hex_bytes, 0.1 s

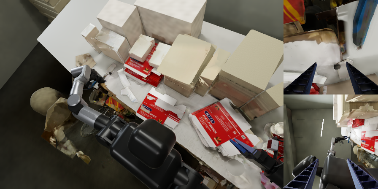R 242 804 23, -69 0 72, 0 100 0, 69. L -602 1113 548, 3 98 18, -70 -10 70, 70. Camera 1176, -22 92 32, 97 23 0

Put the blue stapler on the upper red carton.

8008008008008008005588F58D87EB768885812529
